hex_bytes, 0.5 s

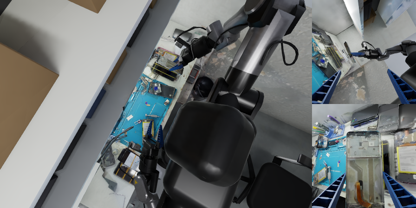R 101 815 363, -68 71 -17, 31 49 82, 76. L -1 734 12, 15 -17 97, 45 -86 -23, 97. Camera 940, 0 99 16, 100 0 0

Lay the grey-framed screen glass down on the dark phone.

82892A7BF73D7CA7F85B580080080080080080006B
